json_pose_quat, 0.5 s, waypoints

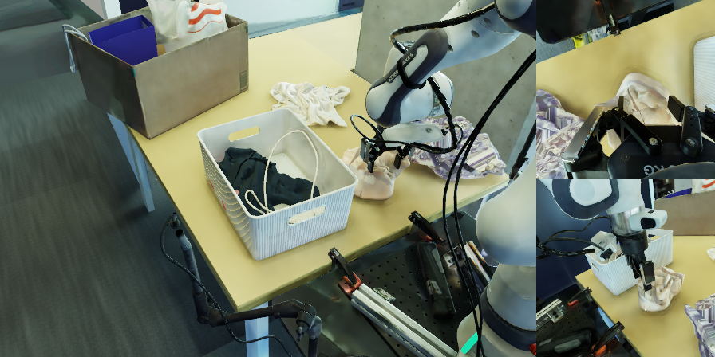R 484 -101 114, 1 0 -100, 27 96 0, 70. Camera -217 604 878, 68 -35 -65, -46 -89 0
{"arm": {"position": [0.484, -0.101, 0.114], "rotation": [0.005, 0.134, 0.991, -0.001], "gripper": 0.070}}

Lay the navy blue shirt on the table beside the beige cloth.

{"arm": {"position": [0.500, -0.055, 0.241], "rotation": [0.000, 0.319, 0.948, -0.002], "gripper": 0.088}}
